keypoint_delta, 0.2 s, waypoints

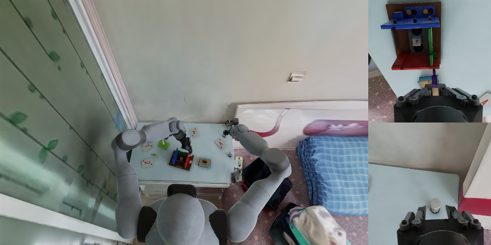R 307 1306 795, -8 86 51, 99 1 14, 41. L 29 1275 624, 39 91 -14, 31 1 95, 12. Camera 1396, -1 83 56, 100 2 0

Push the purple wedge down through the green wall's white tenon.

R500500500496500499505500501 L499506500495500490502500512
